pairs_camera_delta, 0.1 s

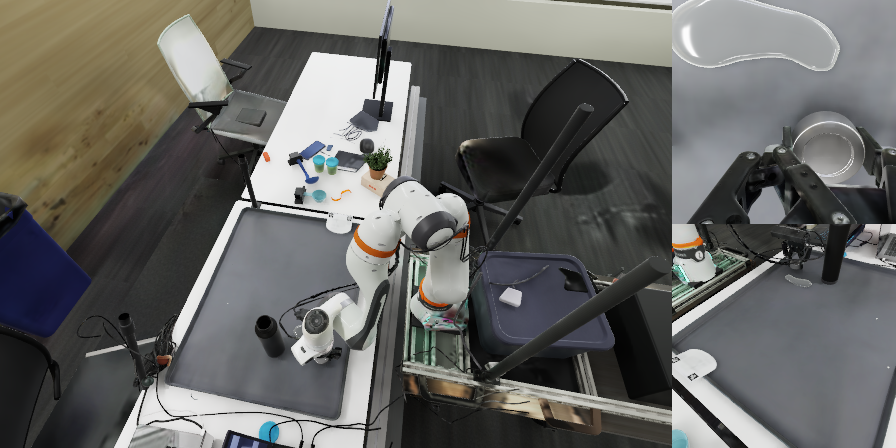R -50 471 1187, 1 58 81, 99 12 -10, 57. Camera 1258, 1 -60 -80

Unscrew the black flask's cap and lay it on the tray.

position x=-1 y=+10 z=+5 rotation rx=-0.7 ry=-1.0 rz=+0.9 grip=-40
